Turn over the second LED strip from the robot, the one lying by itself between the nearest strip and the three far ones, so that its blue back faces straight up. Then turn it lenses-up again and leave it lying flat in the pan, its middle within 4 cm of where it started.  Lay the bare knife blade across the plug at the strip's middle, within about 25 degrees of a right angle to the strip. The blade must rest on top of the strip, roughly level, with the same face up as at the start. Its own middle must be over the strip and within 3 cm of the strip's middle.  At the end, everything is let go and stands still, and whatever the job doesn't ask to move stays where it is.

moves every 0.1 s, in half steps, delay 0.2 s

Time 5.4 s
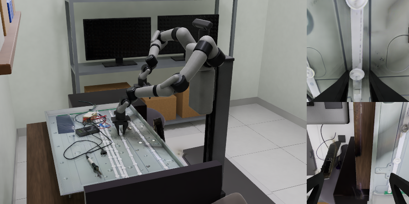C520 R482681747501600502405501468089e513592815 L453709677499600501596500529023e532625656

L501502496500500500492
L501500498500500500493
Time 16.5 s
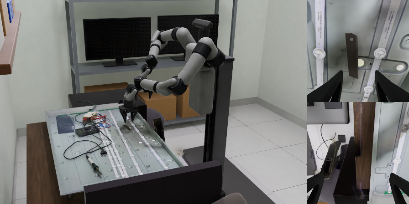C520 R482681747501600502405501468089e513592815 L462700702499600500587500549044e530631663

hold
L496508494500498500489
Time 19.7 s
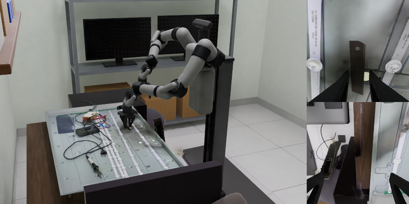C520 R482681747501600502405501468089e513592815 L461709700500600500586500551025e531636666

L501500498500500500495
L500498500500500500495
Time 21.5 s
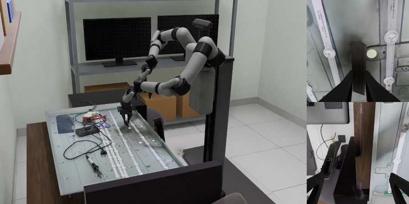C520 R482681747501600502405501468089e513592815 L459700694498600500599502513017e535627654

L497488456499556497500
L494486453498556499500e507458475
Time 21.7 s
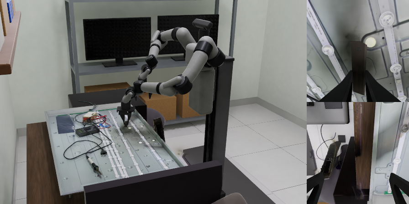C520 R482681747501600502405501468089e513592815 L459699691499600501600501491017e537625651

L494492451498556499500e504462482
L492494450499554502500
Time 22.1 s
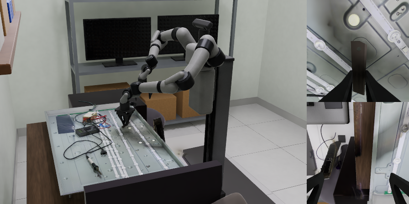C520 R482681747501600502405501468089e513592815 L459697683501600501587500451017e538618647

L486498457499556502500
L484494467499556502500
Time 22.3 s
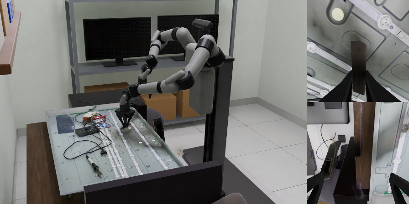C520 R482681747501600502405501468089e513592815 L459699677502600500576499434017e537617647

L486496474501558503500
L486498474501558503500
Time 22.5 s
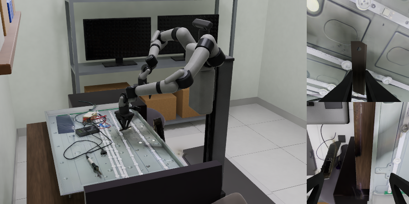C520 R482681747501600502405501468089e513592815 L458699673502600499561499421017e535616648

L490510481502538501500
L492524497502520501500
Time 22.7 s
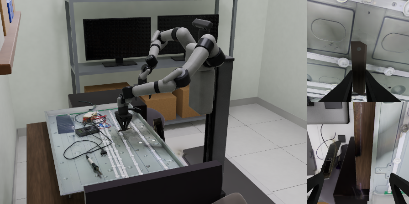C520 R482681747501600502405501468089e513592815 L457699669501600499543499410017e532616651

L495526509502510501500
L502528513
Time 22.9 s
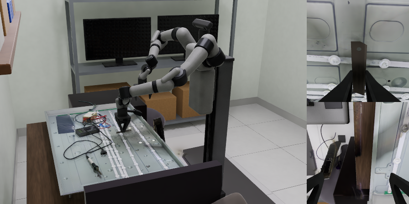C520 R482681747501600502405501468089e513592815 L456700666500600498536499407017e530616654

L502516507
L501506504
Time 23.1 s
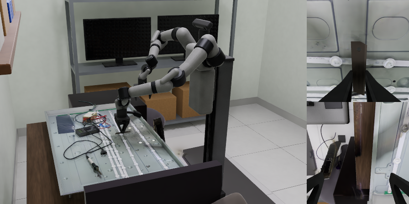C520 R482681747501600502405501468089e513592815 L456703668500600499535499406017e529617656

L498500506
L499500504
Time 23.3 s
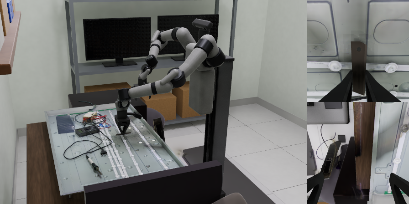C520 R482681747501600502405501468089e513592815 L456704668501600499535499406017e529618656

L499500504
L499500504
L499500504
hold
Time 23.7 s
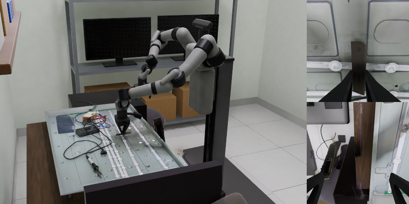C520 R482681747501600502405501468089e513592815 L456704668500600499535499406017e528618656

hold
hold
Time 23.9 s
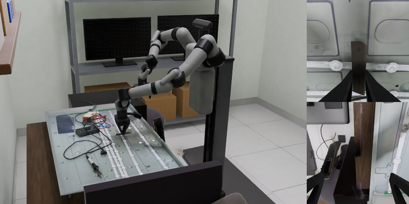C520 R482681747501600502405501468089e513592815 L456703668500600499534499406017e528618656

hold
L498504499
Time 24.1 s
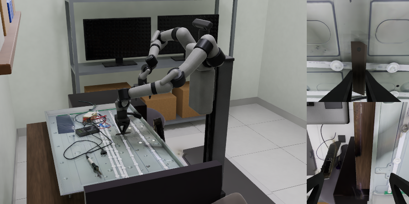C520 R482681747501600502405501468089e513592815 L456704668500600499534499406017e528618656

L498508499
L499512502
L501514504
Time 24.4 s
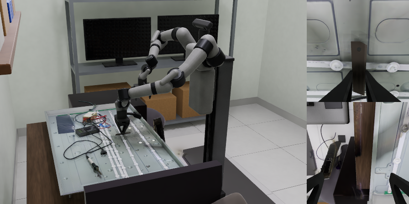C520 R482681747501600502405501468089e513592815 L455704668500600499534499406017e528618657

L499514502
L499512502
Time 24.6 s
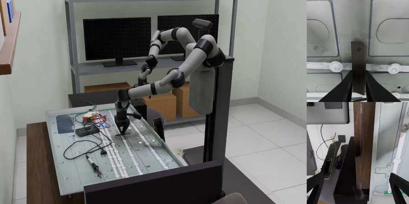C520 R482681747501600502405501468089e513592815 L455705668500600499534499406017e528619658

L499510502
L501508503
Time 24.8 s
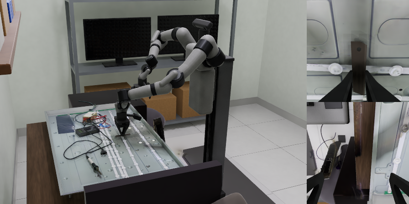C520 R482681747501600502405501468089e513592815 L455706668500600499534499406017e527620658

L501504503
hold
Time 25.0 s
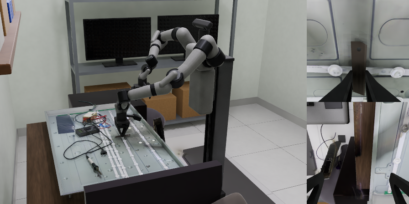C520 R482681747501600502405501468089e513592815 L455707668500600499534499406017e527620659

hold
hold
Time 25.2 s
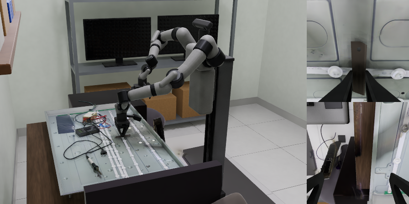C520 R482681747501600502405501468089e513592815 L455707668500600499534499406017e527620659

L500500500500498500514
L500500500500498500514
L499500497500500500509
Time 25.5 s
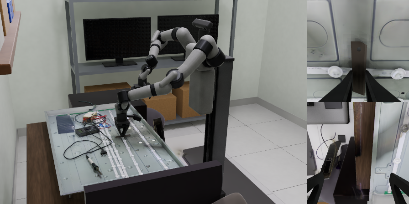C520 R482681747501600502405501468089e513592815 L455707669500600500534500406022e527620659

hold
hold
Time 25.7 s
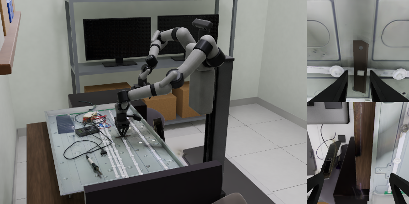C520 R482681747501600502405501468089e513592815 L455707669500600500535500406030e527620659

hold
L499490502
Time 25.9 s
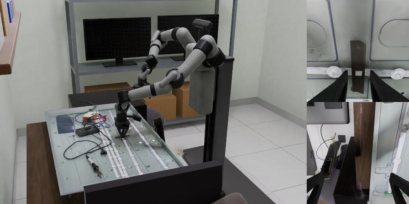C520 R482681747501600502405501468089e513592815 L455708668500600499535499406030e527620659

L499482502
L500462500
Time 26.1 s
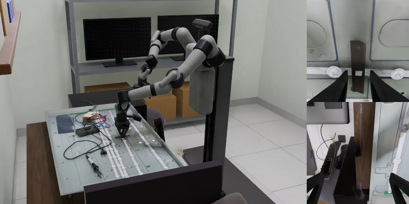C520 R482681747501600502405501468089e513592815 L455707669500600501535500406030e527620659

L502446488
L507424488
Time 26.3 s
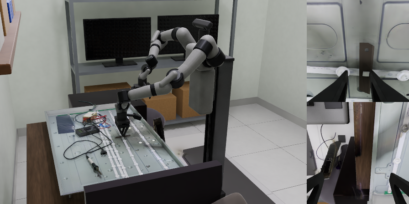C520 R482681747501600502405501468089e513592815 L456705671501600503534502406030e528619657

L512414490
L513432488
